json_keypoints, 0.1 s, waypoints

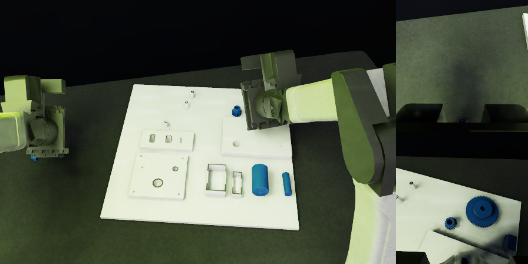R 464 -233 33, 73 3 -69, 4 -100 0, 34. L 475 205 18, 65 -11 -75, -17 -99 0, 10. Camera -131 12 717, 65 -12 -75, -19 -98 0
{"right": {"points": [376.6, -237.4, 115.7, 462.6, -206.3, 33.4, 464.9, -260.1, 33.2]}, "left": {"points": [397.1, 218.1, 108.8, 472.1, 189.9, 18.2, 477.3, 219.9, 18.3]}}

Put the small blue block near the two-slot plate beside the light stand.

{"right": {"points": [376.8, -236.9, 116.0, 463.7, -223.2, 33.8, 464.5, -243.1, 33.7]}, "left": {"points": [397.4, 217.6, 109.2, 470.2, 179.4, 18.0, 478.6, 230.7, 18.1]}}
